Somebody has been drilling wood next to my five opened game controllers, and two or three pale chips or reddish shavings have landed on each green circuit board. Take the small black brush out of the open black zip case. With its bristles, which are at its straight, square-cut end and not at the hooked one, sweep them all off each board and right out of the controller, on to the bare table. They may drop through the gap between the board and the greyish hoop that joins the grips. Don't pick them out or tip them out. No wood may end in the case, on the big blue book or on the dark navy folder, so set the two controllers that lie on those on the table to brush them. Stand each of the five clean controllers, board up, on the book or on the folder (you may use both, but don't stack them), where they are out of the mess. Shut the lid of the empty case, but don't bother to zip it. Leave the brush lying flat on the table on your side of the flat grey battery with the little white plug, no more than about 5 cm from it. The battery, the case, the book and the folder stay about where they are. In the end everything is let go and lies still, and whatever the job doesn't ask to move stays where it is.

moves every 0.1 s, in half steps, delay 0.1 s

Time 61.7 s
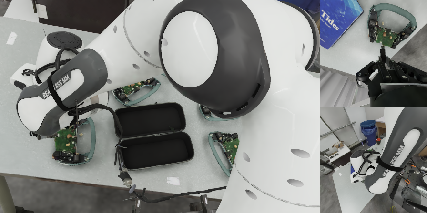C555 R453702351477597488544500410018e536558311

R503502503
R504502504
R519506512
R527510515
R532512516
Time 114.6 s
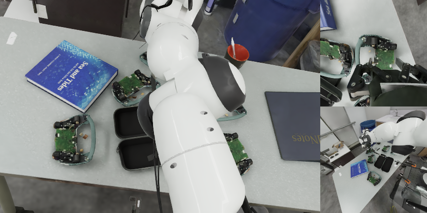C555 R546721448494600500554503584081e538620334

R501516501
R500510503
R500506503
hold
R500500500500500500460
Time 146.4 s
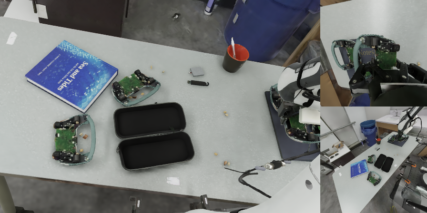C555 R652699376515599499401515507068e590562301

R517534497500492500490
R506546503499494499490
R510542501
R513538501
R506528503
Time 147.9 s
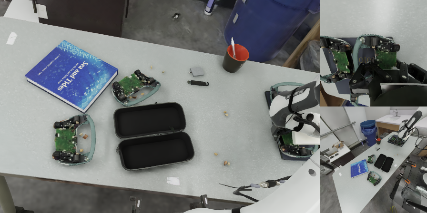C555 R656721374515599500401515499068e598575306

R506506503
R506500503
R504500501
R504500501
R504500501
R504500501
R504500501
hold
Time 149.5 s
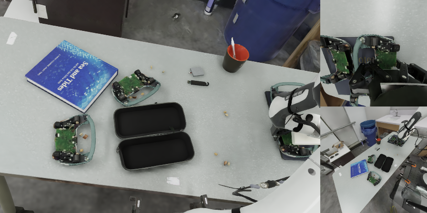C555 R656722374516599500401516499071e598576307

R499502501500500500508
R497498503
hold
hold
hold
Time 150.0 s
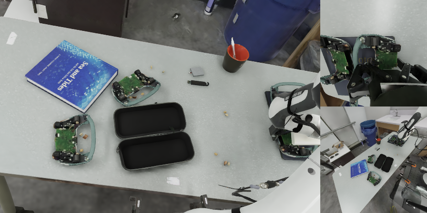C555 R656722374516599500401516499082e598576307

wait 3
R497482500
R496466499
R491442497
R489430497
R487424499
R487424499
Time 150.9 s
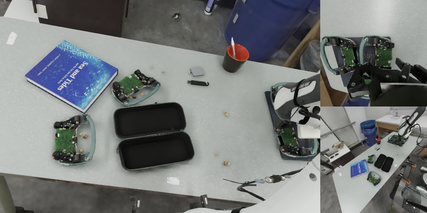C555 R655709375516599500401516499082e595568303

R491458497
R497490497
R500512500
R503506503
R503500503
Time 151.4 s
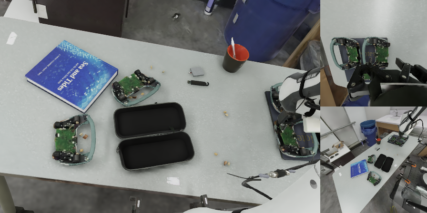C555 R654702374516599500401516499082e593562300

hold
hold
R489502509e497500503
R454502531501498501500e488498510
R404502558502498504500e469496521
R352502577502498504500e451492531
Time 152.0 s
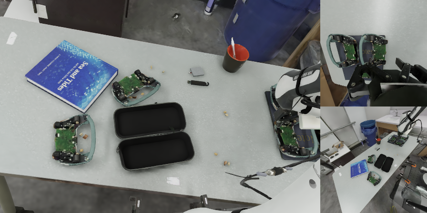C555 R647702379515599501401515498082e590562301

R313500584502498504500e434488534
R278500579503498506500e424486533
R250500563503498506500e416486530
R228500542500496506500e407484525
R215500516500496506500e400484518
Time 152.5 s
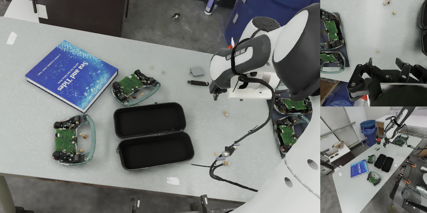C555 R590703399508600503400509495081e572560310

R210500486499496504500e397486510
R216500453499496504500e398484500
R234498426499496501500e402484490
R259498406499496501500e409486482
R288498389e417486477
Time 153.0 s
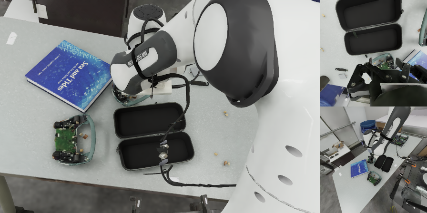C555 R513703389504600502401504490081e546556311

R322498386497498500500e429488473
R357500389e440490473
R392500408499498499500e451492476
R427500428e467494480
R464498460e484494488
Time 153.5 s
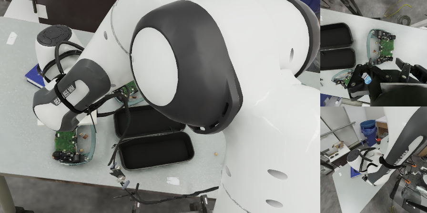C555 R471703361504600500401504487081e529554305

R493498487e497496494
R504500501
hold
hold
hold
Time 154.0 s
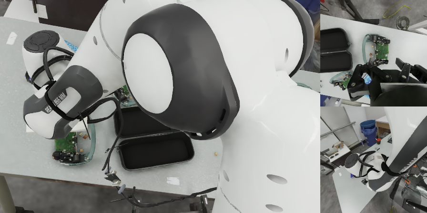C555 R468703357504600500401504487081e527554304

R500524492501498501500
R502548483
R501566484
R498558496
R497542503
R499524501
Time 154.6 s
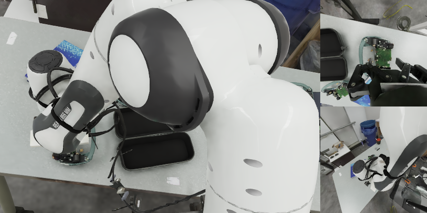C555 R469713354503600500401503486081e524559308

R499520501
R500520503
R499526501
R499522501
R499516504
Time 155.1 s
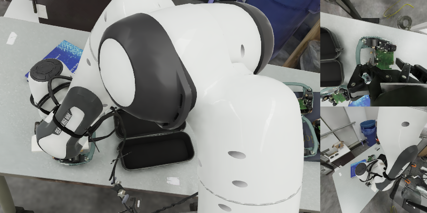C555 R469720354503600500401503486081e521563311

R499514504
R499516501
R499514501
R499508501
R499504504
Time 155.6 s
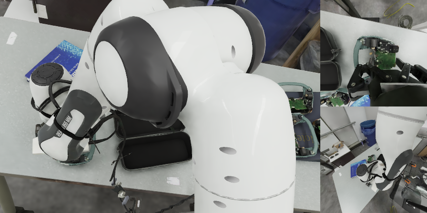C555 R469723354503600500401503486081e520566312

R500504503500500500460
R499504501500500500460
R499502501500500500460
R499502501500500500460
R499500501500500500460
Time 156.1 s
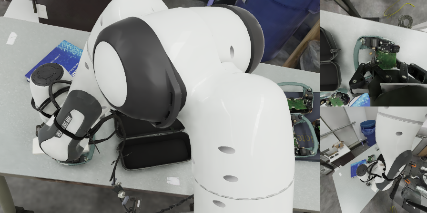C555 R469724354503600500401503486068e520566312

R499500501500500500460
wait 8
R500478500
R500456500
R504436498
R507434496
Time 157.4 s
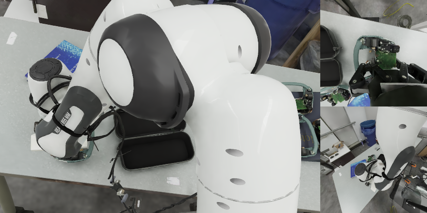C555 R468718355503600501401503486068e522563311

R504438510499494501490
R505438527499488501490
R507458551500482500490
R504480562499478499490
R502496565497478500490
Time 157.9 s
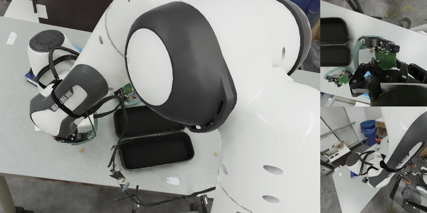C555 R469704363503600501403503475068e528556307

R503498569497478500490
R505494568500476500490
R500496566500476500490
R500496566500476500490
R503496569499476499490
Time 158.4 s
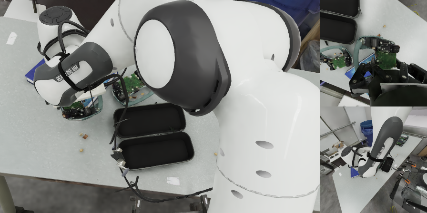C555 R470704381502600501411503455068e531563315

R503496572499476499490
R502496571500476500490
R502496571500476500490
R502496568500476500490
R498496540499486499490
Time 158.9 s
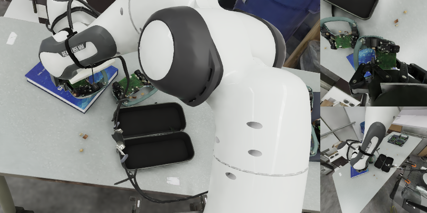C555 R471703398502600502422503437068e533572321

R500498541499486499490
R501496551500478500490
R503494575499476501490
R503498572499476501490
R497498569500476500490
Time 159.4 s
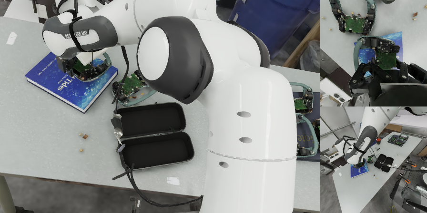C555 R471702413502600502435503424068e533581326

R497496569500476500490
R499516557499480499490
R498532540499486499490
R495536526500490500490
R495520520501494499490
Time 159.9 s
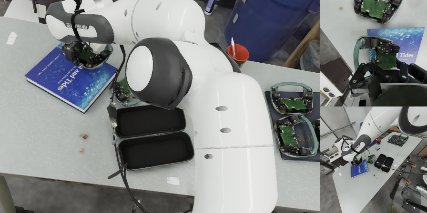C555 R472707429501600502452502413068e530598331

R500512511
R499514501
R496518499
R497514503
R497510503
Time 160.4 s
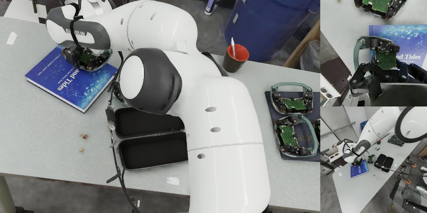C555 R472712430501600502453502412068e528605332

R499512501
R499512501
R497510500
R496502502
R497502500
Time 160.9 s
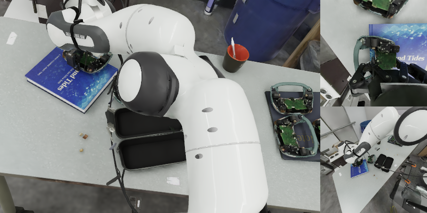C555 R472715431501600502453502412068e528607332

hold
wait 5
R497502500500498500514
R497502500500498500514
R497502500500500500514
R497500500500500500508
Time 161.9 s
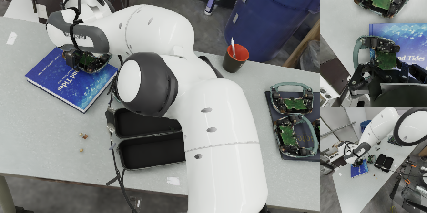C555 R472715431501600502454502411078e528608332

hold
hold
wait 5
R500470500
R500440500
R508404494500496500500
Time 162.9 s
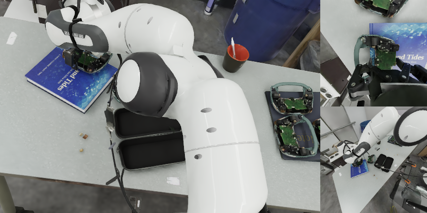C555 R471712431502600502454503411082e528605331

R515394490499490501500
R534426482497476503500
R545460476496466502500
R549492475499462501500
R546494478499462501500
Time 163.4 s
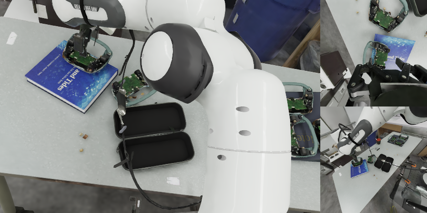C555 R477693429501600501469501405082e535589330

R545496476499462501500
R546502478499462501500
R546508478499462501500
R546508478499462501500
R545506479499464501500
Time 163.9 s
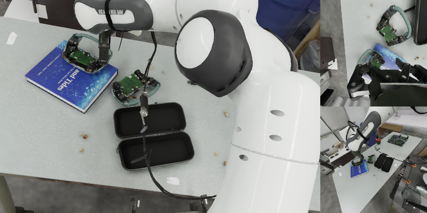C555 R491693423500600499508499400081e547581328

R543508478500462500500
R545512479500462500500
R545514479499462501500
R543518481499466501500
R535520484500472500500
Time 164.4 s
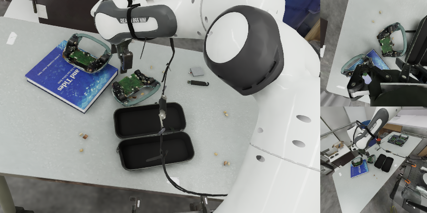C555 R503696417501600497542497409081e556577326

R525518485500476500500
R518512490500480500500
R517510494500486500500
R511510494500488500500
R506510494501490501500
